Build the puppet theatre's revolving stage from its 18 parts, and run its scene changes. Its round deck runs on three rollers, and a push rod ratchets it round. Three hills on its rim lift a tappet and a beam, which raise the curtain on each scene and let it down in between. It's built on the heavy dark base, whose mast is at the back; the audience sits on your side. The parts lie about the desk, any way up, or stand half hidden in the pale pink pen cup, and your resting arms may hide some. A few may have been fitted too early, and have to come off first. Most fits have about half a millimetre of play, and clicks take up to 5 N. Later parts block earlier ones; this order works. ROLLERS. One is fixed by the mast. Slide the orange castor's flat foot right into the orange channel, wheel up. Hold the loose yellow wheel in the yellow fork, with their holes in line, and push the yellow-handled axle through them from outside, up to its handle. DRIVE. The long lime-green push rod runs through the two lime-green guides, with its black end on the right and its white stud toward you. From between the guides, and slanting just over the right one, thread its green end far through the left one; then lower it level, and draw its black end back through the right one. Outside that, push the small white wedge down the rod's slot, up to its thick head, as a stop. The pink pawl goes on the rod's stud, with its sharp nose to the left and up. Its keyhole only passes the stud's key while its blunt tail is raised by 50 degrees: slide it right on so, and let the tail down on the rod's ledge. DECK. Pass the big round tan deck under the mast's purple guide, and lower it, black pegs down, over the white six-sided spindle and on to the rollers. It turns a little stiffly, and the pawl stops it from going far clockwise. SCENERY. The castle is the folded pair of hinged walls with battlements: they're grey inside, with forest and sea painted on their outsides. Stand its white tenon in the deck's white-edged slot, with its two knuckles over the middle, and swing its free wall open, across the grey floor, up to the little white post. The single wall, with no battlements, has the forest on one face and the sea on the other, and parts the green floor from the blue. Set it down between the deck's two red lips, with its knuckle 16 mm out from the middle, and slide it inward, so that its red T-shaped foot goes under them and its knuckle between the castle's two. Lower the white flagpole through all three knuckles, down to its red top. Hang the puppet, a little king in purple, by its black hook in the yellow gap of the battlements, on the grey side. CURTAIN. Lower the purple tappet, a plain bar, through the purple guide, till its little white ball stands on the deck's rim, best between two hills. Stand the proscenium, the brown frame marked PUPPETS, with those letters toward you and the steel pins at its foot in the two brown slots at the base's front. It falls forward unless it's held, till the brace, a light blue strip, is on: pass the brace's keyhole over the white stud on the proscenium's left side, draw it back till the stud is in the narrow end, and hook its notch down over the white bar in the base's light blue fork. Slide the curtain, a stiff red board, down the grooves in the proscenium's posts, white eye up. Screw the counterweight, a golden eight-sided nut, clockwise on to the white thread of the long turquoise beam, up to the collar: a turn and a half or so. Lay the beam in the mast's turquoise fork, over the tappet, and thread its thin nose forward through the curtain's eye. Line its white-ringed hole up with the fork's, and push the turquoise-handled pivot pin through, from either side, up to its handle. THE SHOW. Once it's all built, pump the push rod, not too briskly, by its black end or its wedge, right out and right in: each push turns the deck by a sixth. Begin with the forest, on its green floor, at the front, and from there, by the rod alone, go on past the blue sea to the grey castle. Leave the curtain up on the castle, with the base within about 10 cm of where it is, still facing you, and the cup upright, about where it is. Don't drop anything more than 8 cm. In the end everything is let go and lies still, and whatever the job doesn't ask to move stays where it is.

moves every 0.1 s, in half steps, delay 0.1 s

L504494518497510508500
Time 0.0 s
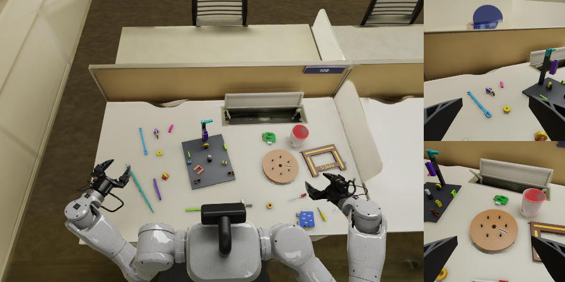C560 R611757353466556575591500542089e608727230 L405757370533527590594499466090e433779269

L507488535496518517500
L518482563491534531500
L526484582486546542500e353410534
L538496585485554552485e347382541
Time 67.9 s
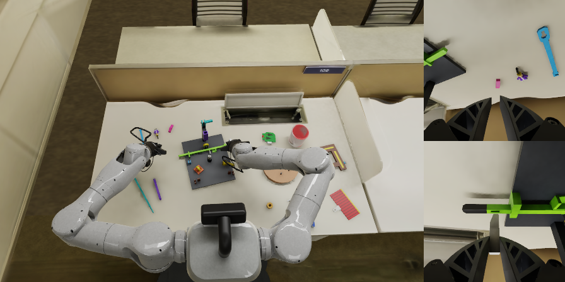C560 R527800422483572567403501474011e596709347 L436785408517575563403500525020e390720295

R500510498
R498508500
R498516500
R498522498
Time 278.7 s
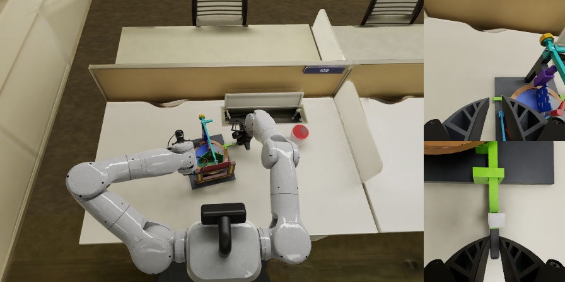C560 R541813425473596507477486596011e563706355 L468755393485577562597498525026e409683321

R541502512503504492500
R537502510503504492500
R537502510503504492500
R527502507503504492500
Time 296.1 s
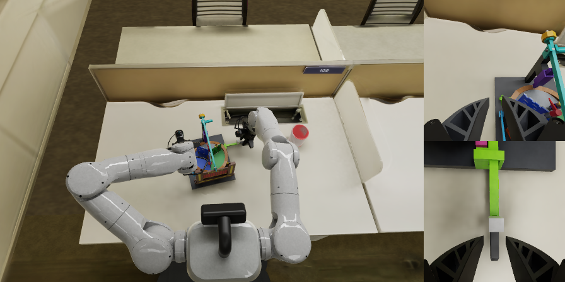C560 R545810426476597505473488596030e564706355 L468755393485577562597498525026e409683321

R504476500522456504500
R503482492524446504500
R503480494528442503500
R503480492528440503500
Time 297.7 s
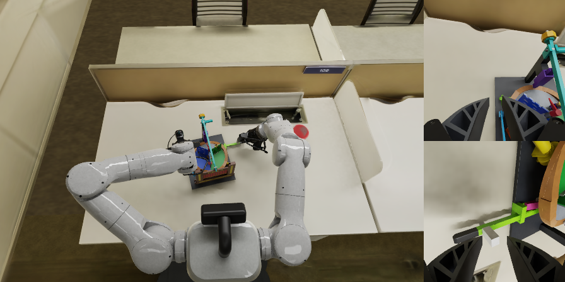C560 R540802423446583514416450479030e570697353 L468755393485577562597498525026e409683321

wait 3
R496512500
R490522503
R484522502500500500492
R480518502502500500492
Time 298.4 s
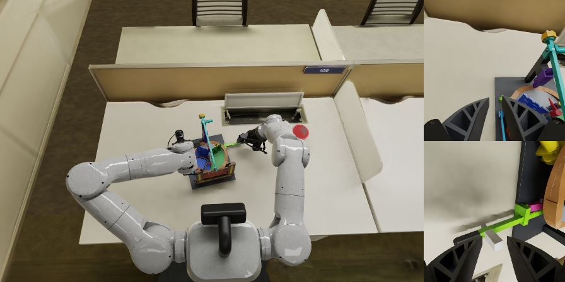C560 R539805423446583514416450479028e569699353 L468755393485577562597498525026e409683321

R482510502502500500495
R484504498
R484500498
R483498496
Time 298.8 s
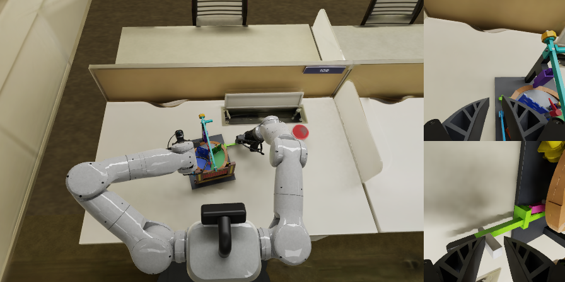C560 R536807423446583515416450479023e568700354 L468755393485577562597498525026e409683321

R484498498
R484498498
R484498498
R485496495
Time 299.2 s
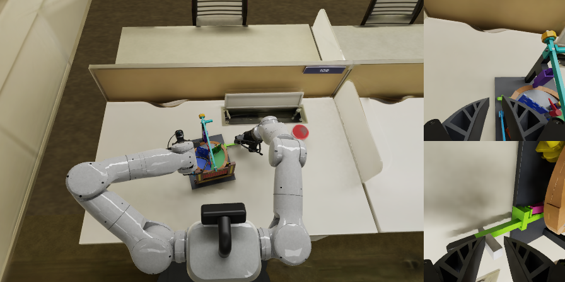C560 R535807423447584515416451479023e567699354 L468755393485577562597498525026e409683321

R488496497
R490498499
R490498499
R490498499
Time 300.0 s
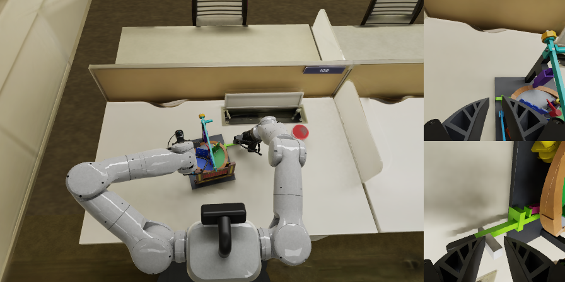C560 R534806423447583515416450478023e567699353 L468755393485577562597498525026e409683321

hold
hold
hold
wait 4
R494500499
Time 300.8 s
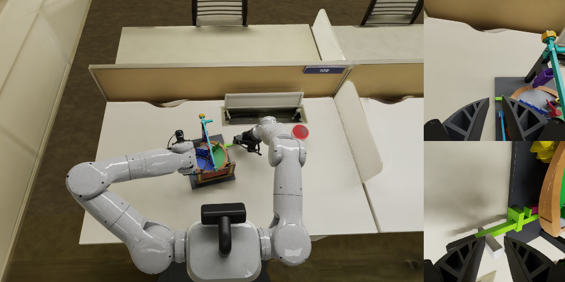C560 R533806423446583515416450478023e566699353 L468755393485577562597498525026e409683321

R485500495
R477498494
R475498494
R473500495
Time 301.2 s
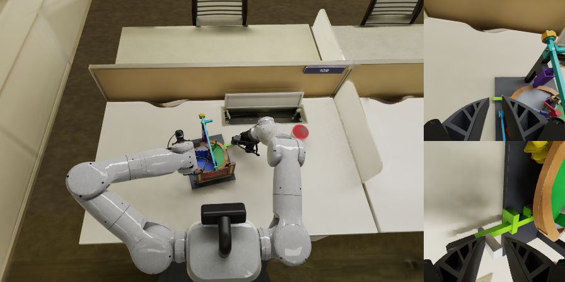C560 R530806422446583515416450479023e565698353 L468755393485577562597498525026e409683321

R473500495
R473500493
R473498493
R477498494
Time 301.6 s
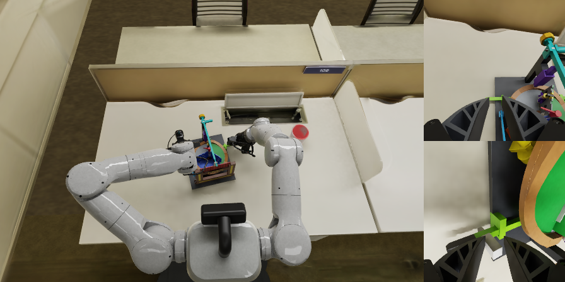C560 R525806420446583515416450479023e563697353 L468755393485577562597498525026e409683321

R479498494
R488500499
R494500501
R496500500
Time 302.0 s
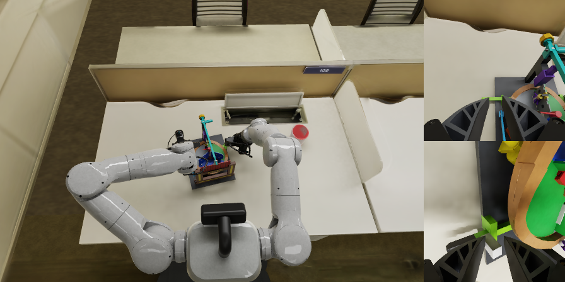C560 R522806420447583515416450478023e562696353 L468755393485577562597498525026e409683321

R496500500
R496500500
R496500500
R496500500
R496500500
R496500500
R496500498
R496498498
R496498498
R496500498
R510500503
R527500507
R543500512
R558502515
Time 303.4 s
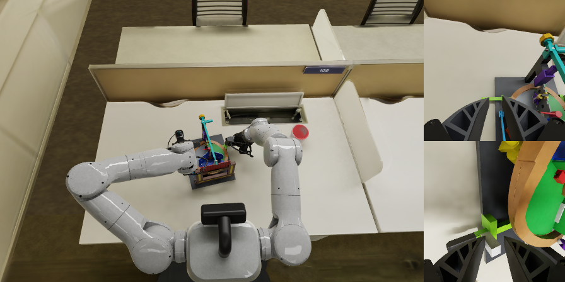C560 R524806421445582515417448478023e563697353 L468755393485577562597498525026e409683321

R560504514
R562506514
R557506513
R555506511
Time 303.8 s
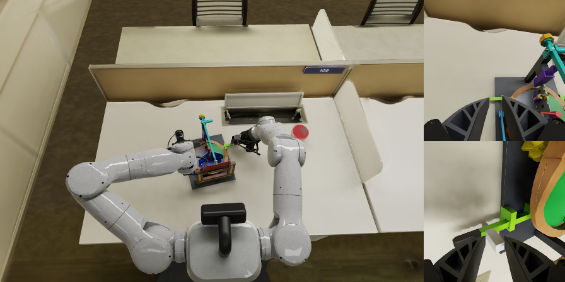C560 R533805423445582515417448478023e567699354 L468755393485577562597498525026e409683321

R545506508
R539508506
R528508501
R524508500
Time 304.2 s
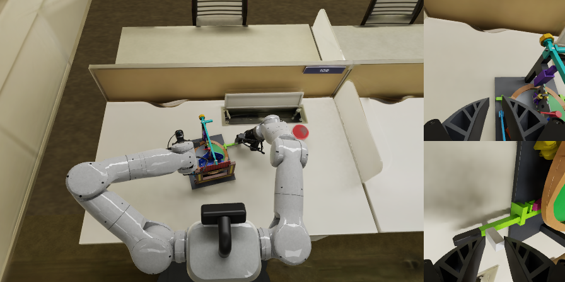C560 R537805424444582515418448478023e569700354 L468755393485577562597498525026e409683321

R522508500
R520508500
R520508498
R520508498
R520508498
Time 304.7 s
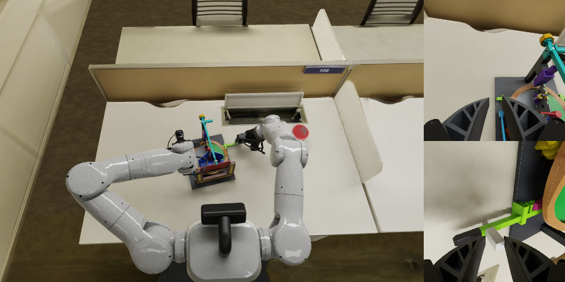C560 R537805425445582515417448478023e569701354 L468755393485577562597498525026e409683321

R514506499
R514506499
R512506499
R512506499
R512506497
R510506497
R510506497
R510506497
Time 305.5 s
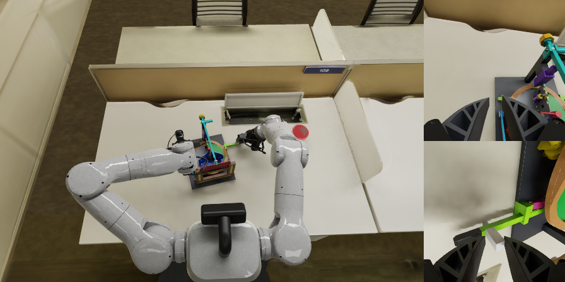C560 R538805425445582515417449478023e569700354 L468755393485577562597498525026e409683321

R510506497
R510506497
R510506497
R510506497
R508506497
R508506497
R508506497
R495506494
R481508490
R473506487
R465498489
R461492496
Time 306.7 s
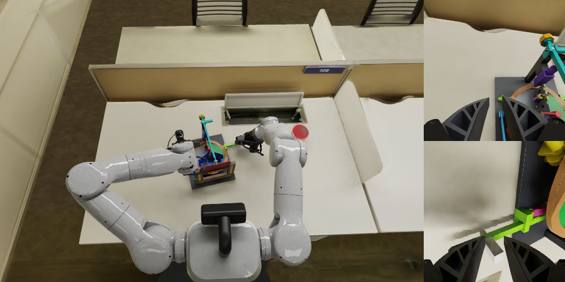C560 R535807422447584515416451479023e567699354 L468755393485577562597498525026e409683321

R461494496
R457494494
R453492492
R455492492
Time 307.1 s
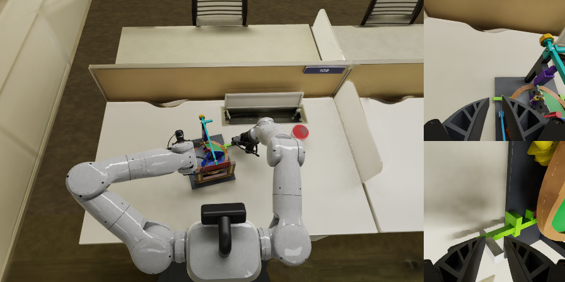C560 R530807421448584515415451479023e565698353 L468755393485577562597498525026e409683321

R457492494
R461492494
R463492496
R474492499
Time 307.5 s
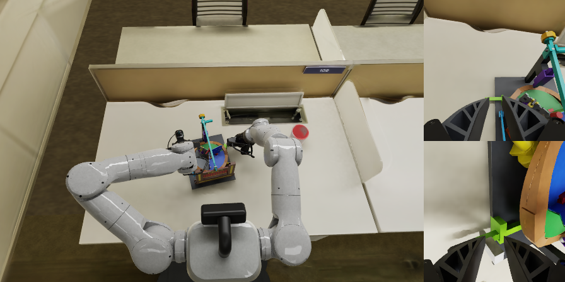C560 R525807420448584515415451479023e562697353 L468755393485577562597498525026e409683321

R482492500
R486492501
R486492501
R486492501
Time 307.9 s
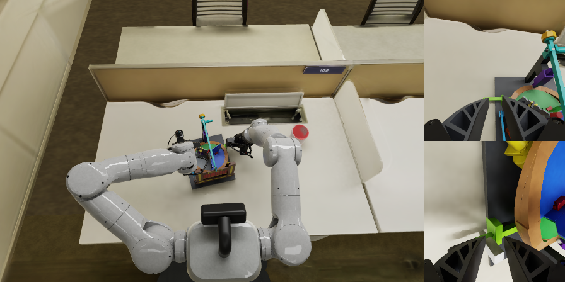C560 R524807419448584515415451479023e562696353 L468755393485577562597498525026e409683321

R486492501
R490494503
R494496503
R494496501
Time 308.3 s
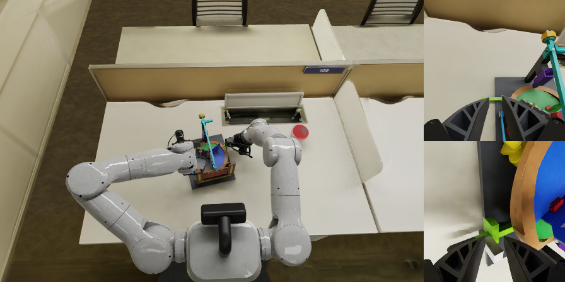C560 R523807419447583515416450479023e562696353 L468755393485577562597498525026e409683321

R496498500
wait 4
R515498505501500492500
R529496509504500483500
R548498513506500475500
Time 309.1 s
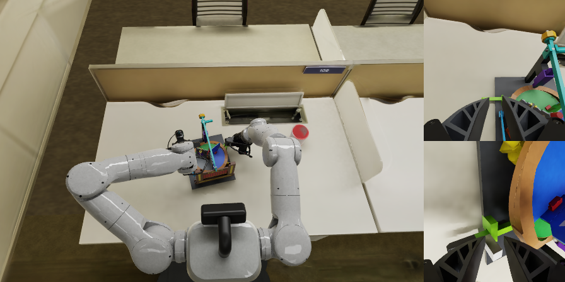C560 R523805421450585516414454477023e561695353 L468755393485577562597498525026e409683321

R563504512505500471500
R565504512505500471500
R565502512505502471500
R555504509504502480500
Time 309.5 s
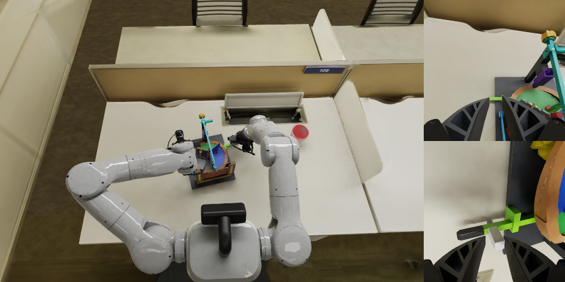C560 R533805423465591520408470476023e558692352 L468755393485577562597498525026e409683321

R545504506501500486500
R541506504499500490500
R537504504
R528506501
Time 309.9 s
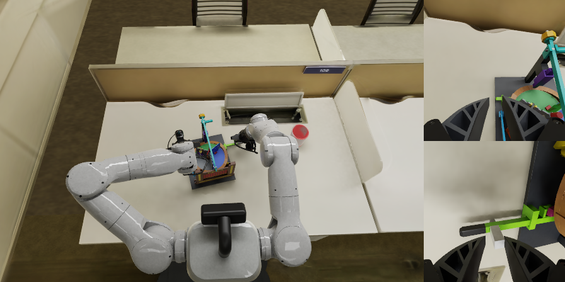C560 R537805425468593521407474475023e558691351 L468755393485577562597498525026e409683321

R524506500
R520508498
R520508498
R518506498
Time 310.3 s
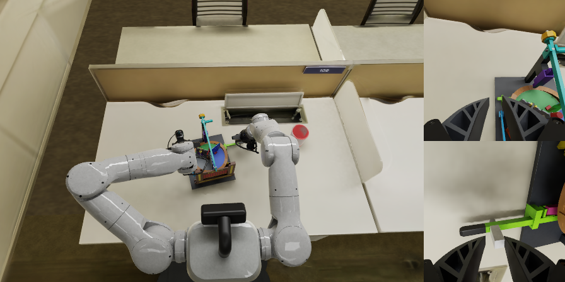C560 R538805425469593521407474475023e558691351 L468755393485577562597498525026e409683321

R518506498
R514504499
R510504499
R506502499
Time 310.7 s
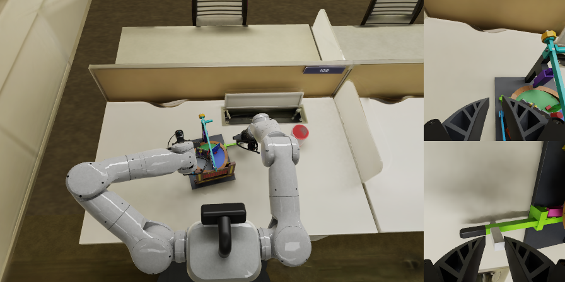C560 R540805425470593521406475475023e559692352 L468755393485577562597498525026e409683321

hold
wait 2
R494502499497500512500
R485502495494500523500
R477504494493502529500
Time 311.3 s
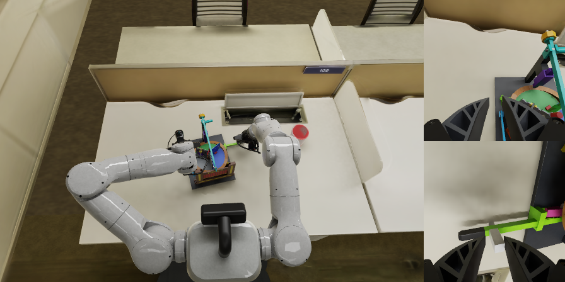C560 R539806424464591519408468476023e561694352 L468755393485577562597498525026e409683321

R471502495493500533500
R473504493495500527500
R471502493496502518500
R465498493497500510500
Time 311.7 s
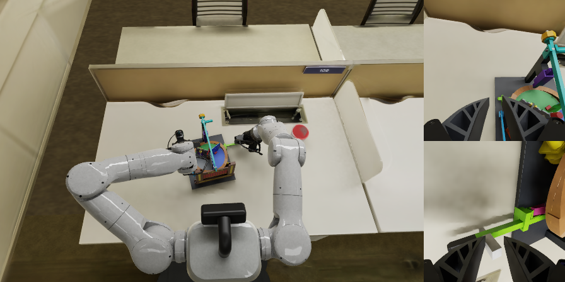C560 R534807423448584515415452478023e566698353 L468755393485577562597498525026e409683321

R465498493
R459498492
R455496488
R455496488
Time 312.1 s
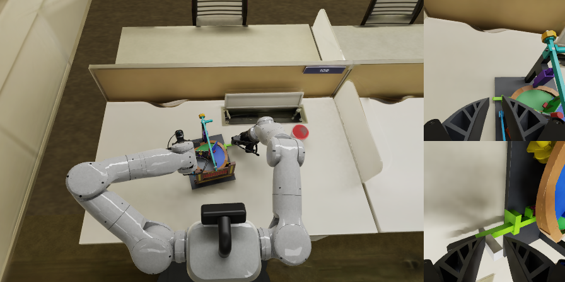C560 R530807422448584515415451479023e564698353 L468755393485577562597498525026e409683321

R455496488
R459494490
R461494492
R471494495
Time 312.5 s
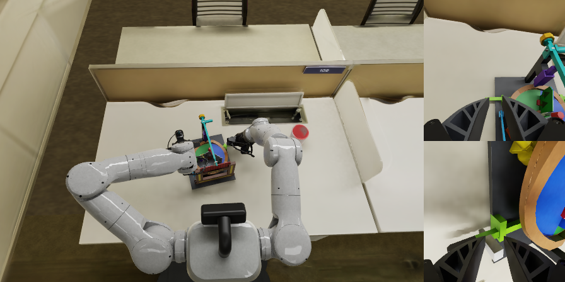C560 R525807420448584515415451479023e562697353 L468755393485577562597498525026e409683321

R480494496
R488496499
R488496499
R488496499
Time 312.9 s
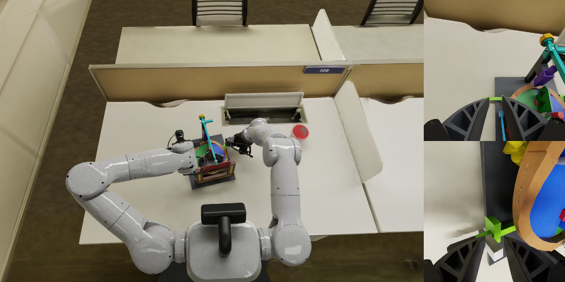C560 R523807420448584515415451479023e562697353 L468755393485577562597498525026e409683321

R488494499
R488496499
R492496501
R494498501
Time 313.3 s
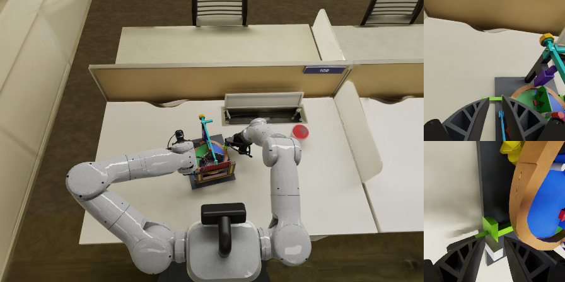C560 R523807420447584514416451479023e561696353 L468755393485577562597498525026e409683321

R496498500
R496498500
R496498500
R496498500
R496498500
R496498500
R496498500
R496498500
R496498500
R498498502500500502510
R502496504500500502510
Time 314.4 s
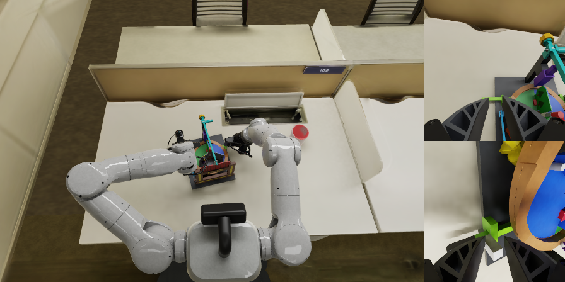C560 R522806420446583514416450478028e562696353 L468755393485577562597498525026e409683321

R514484501500500500508
R528474495
R548456493500502498507
R564448492500502496506
